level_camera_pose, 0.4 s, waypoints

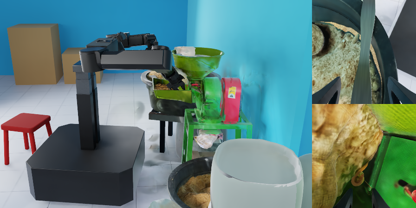R 155 580 1777, 56 81 18, 78 -58 23, 21. L -8 489 2173, 19 82 -54, -94 0 -33, 54. Camera 1181, 0 34 94, 100 0 0
R539645694556581518578442523021 L498622793519582446406500467054

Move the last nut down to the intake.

R538643694556581518578442524020 L498622793519582446406500467055
